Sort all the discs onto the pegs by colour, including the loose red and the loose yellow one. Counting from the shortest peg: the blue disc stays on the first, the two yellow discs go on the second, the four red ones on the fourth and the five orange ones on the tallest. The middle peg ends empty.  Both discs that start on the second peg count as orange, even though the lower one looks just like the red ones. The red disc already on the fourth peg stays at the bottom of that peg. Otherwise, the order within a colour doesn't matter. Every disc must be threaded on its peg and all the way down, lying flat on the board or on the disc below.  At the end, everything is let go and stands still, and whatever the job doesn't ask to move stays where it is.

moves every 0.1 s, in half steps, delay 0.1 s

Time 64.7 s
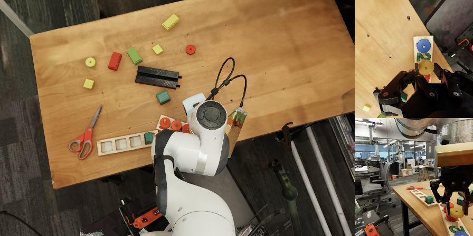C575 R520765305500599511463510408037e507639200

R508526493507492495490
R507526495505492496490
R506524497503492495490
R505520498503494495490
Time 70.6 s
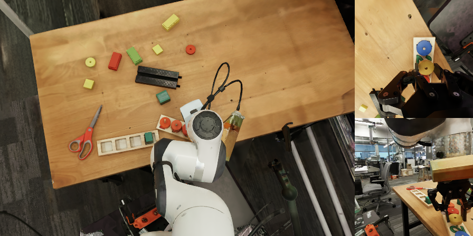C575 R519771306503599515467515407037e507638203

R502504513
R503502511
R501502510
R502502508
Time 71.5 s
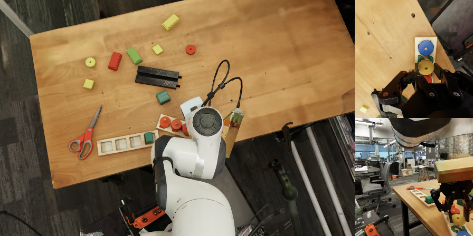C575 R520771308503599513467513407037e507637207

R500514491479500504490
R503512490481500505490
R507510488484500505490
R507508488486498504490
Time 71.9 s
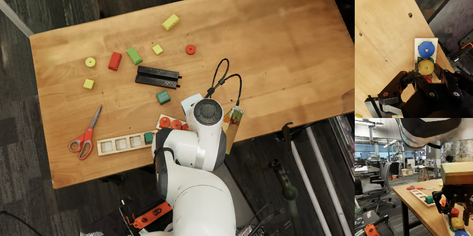C575 R520774307502600504466505406037e508637213

R504508489489498503490
R503510490494498503490
R503508490495498504490
R502504492
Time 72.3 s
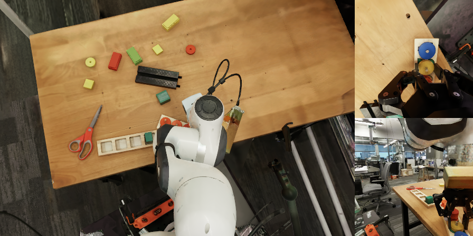C575 R520776306501600501466502406037e508637216

R502502492
R502502492
R502502492
R502502492
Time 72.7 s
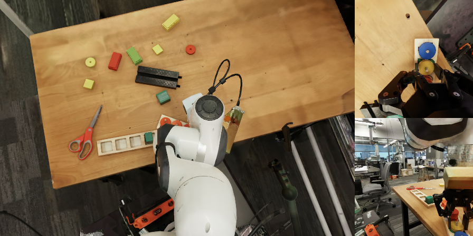C575 R520776306501600501466502406037e508637216

R502502492
R502502492
R502502492
R501502494
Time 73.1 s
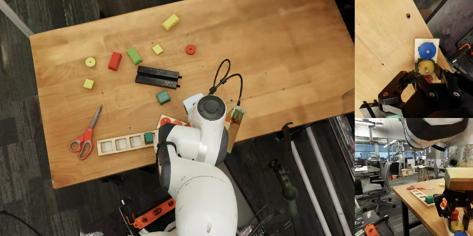C575 R520776306500600501467501406037e508637216

R501502494
R500502496
R500502496
R500500496498500499536
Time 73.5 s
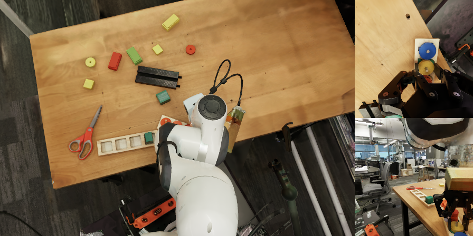C575 R521776306500600501467500406037e508637216

R500498496498500499536
R497474498498500499536
R494446506501502498528
R459436528505502498519
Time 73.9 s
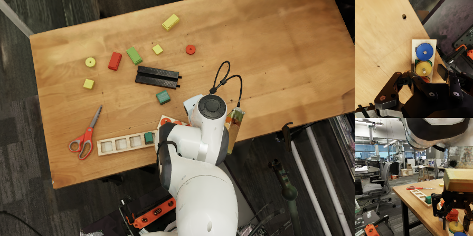C575 R520776304499600497467496406063e508637216

R422434546508502498510
R396448552508504498500
R386464553506506497500
R411480544505506498500
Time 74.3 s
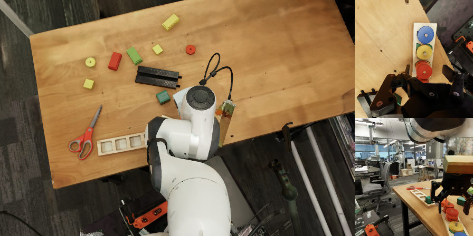C575 R508770309499600498468498405073e507637215

R438490537505506498500
R468502528504506497500
R486506522504508497500
R493502521505508498500
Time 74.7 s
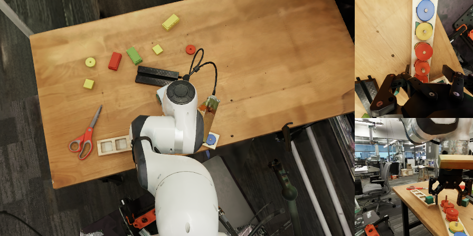C575 R501771311499600497468497405073e506637217

R493496521507506499500
R494490524510506499500
R494488524510506499500
R494486524510506499500
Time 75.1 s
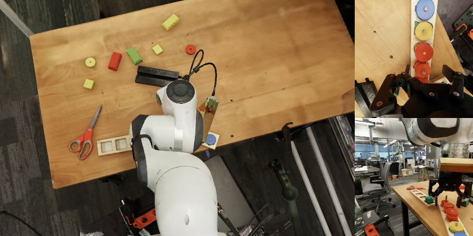C575 R501773311499600496467496406073e506637219

R493486521510506499500
R493488517507504499500
R497490510
R500494504
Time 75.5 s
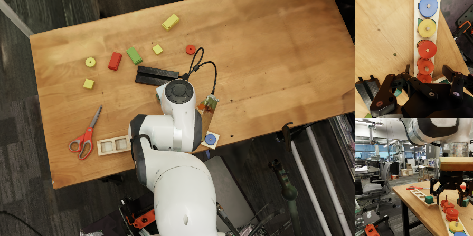C575 R500771313500600499466499406073e506637219

R502496501
R501496498
R502496497
R502496497
R502498497
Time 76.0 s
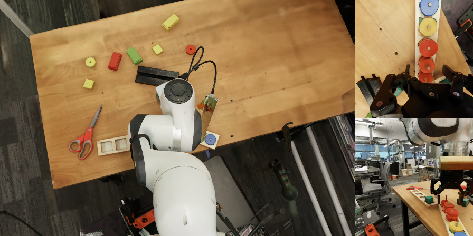C575 R500771314500600500465500406073e506637219

R502500497
R503500495
R503502495
R501502494
R501502494
R500500496
hold
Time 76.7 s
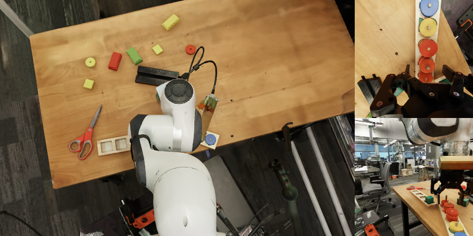C575 R500771314500600500465500406073e506637218

hold
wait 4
R500500500500500500460
R500500500500500500460
R500500500500500500460
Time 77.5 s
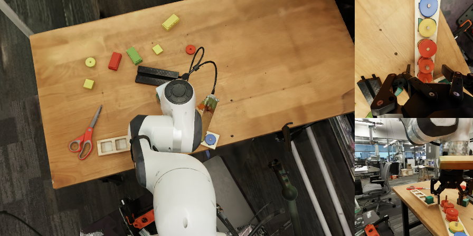C575 R500771313500600500465500406060e506637218

R500500500500500500460
R500500500500500500460
R500500500500500500460
R500502500500500500465
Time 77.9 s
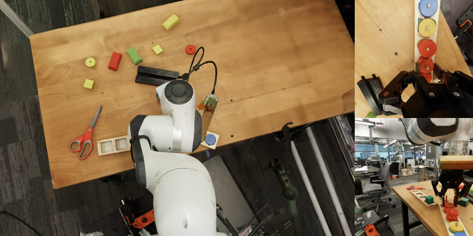C575 R500771313500600500465500406035e506637218

R500502500500500500465
R500502500500500500465
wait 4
R501492498
R501482494
R501468494
R500454496
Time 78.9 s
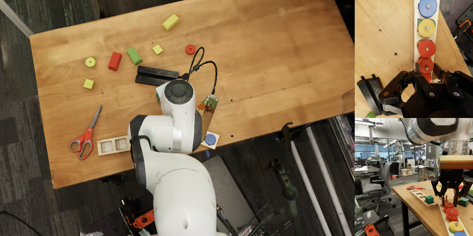C575 R501770313500600500465499406035e506637216

R500446500
R501442503
R502446505
R502452505
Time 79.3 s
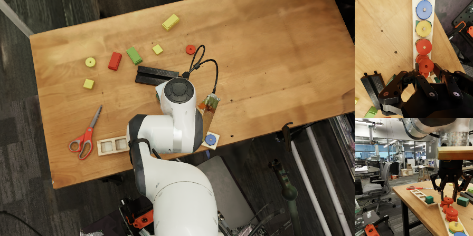C575 R500763312499600500465500406035e506637211

R475466511505500498490
R451478518509500500490
R441488520513500501490
R440492521520502502490
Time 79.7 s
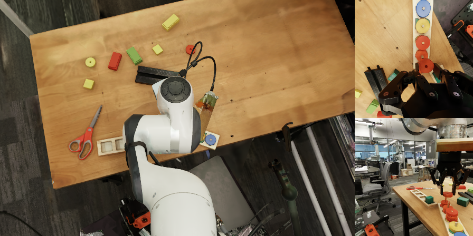C575 R497760313500600502466502406035e506637207

R458506518521502503490
R475516509520504505490
R486518504514504503490
R492514502510504503490
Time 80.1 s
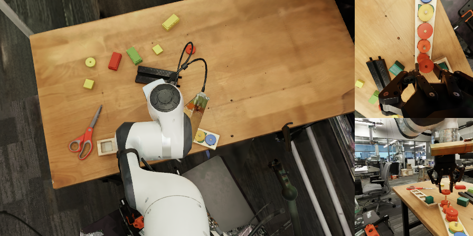C575 R492761314499599511466510406035e505637206

R491506504506502501490
R489500508506502501490
R489496508
R489496508
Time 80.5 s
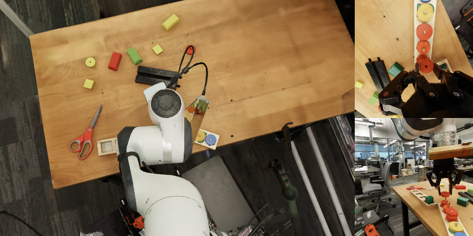C575 R492762314499599512466511407035e505637206

R489496508
R491498504
R495498504
hold
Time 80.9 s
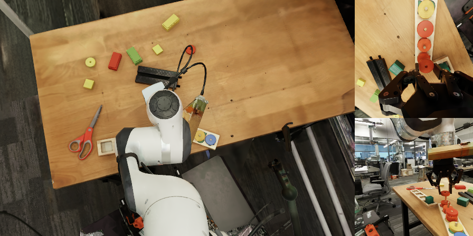C575 R491762315498599514465513407035e505637206

hold
hold
hold
hold
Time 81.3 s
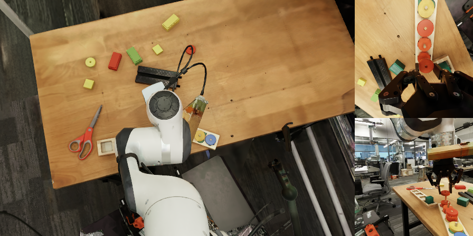C575 R491762315498599514465513407035e506637206

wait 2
R502502497
R503504495
R503504495
R502504497
R503504504
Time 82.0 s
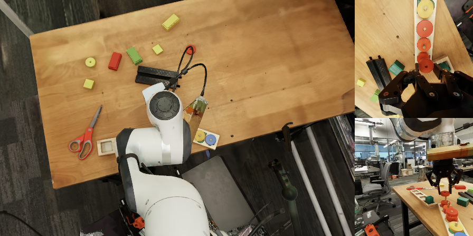C575 R491762315498599514465512407035e506637206

R501504510
R500506512
R500506512
R500508509
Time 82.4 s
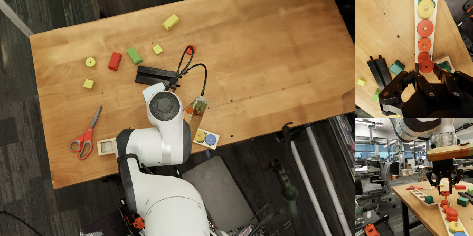C575 R491762315498599515465513407035e506637206

R500508509
R500508509
R501510507
R501510507
R501510507494498499490
R502510505492498498490
R500510504485498498490
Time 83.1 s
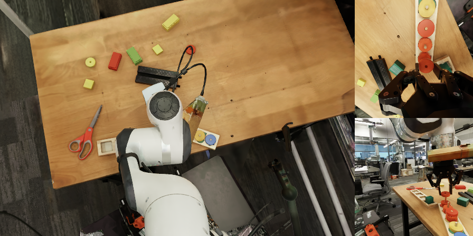C575 R491763316498599514465513407035e505637208

R501508503480498498490
R501510503477498496490
R503510504477500496490
R503508504481500496490
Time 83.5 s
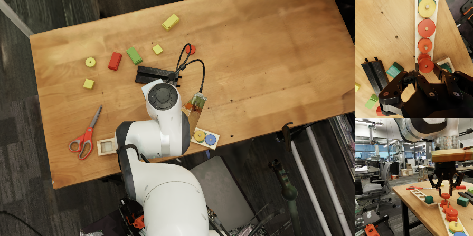C575 R491766316499600506466505406035e505637214

R503510502488500498490
R504512500491502500490
R505508498494502499490
R505508498
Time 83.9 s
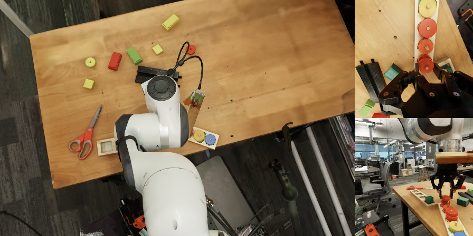C575 R491768316500600501467501406035e504637219

R504508500
R503504502
R503506502
R503510502
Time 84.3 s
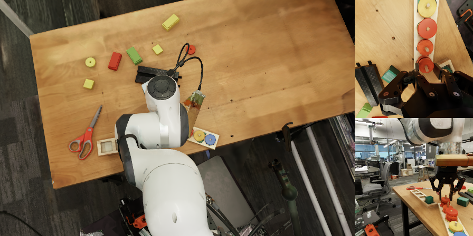C575 R491770316500600500467500406035e504637221

R503508502
R504504500
R504502500
R504502500
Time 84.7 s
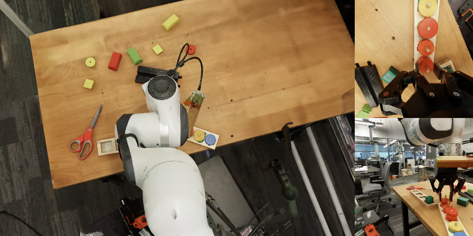C575 R491771316500600500466500406035e504637221

R504502500
R504502500
R504502500
R503502499
R503502499
R503502499
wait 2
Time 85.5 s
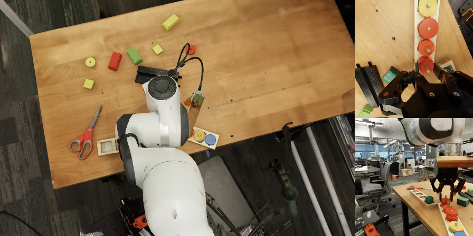C575 R491771316500600500466500406035e504637221

hold
hold
hold
hold
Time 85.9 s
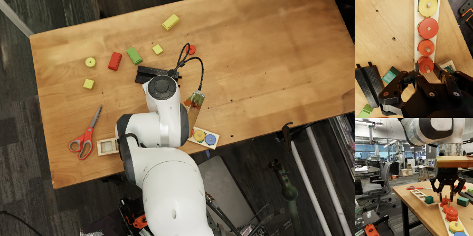C575 R491771316500600500466500406035e504637222

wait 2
R501500498500500500537
R501498498500500500537
R516488493500500500537
R526476490500500500529
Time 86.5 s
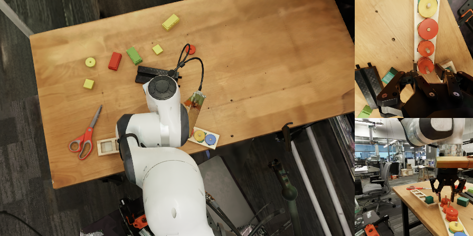C575 R492772316501600499466500406052e504637222

R545478484502500501520
R558482478501498503511
R548490476
R531496481503496504500
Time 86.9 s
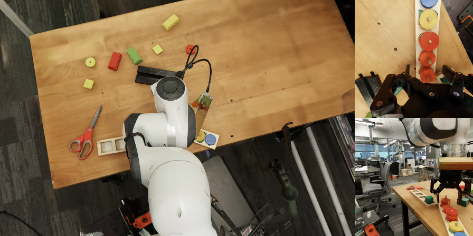C575 R500773314501600498464499407072e505637222

R511500488503494502500
R500502491505494503500
R497498496505494503500
R496494500505494503500
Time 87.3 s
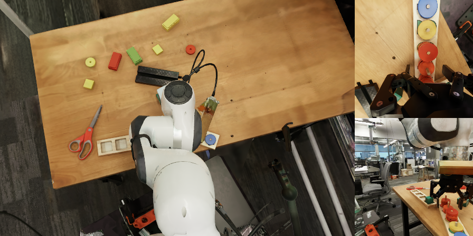C575 R501775312501600498464499407072e505637221

R496488503503494502500
R495486504503494502500
R495486504503494502500
R495486504503496502500
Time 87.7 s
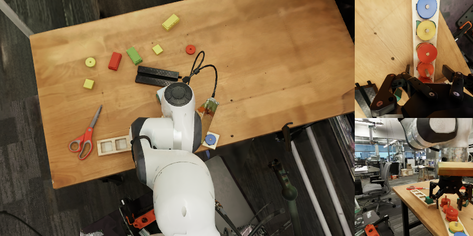C575 R501775312501600498464499407072e505637221

R495486504503496502500
R495486504
R495488502
R496492500
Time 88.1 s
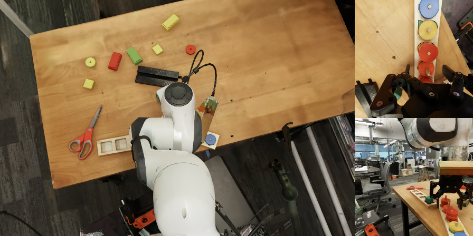C575 R502774313501600499466500406072e505637221

R495496497
R496500495
R497502494
R498502495
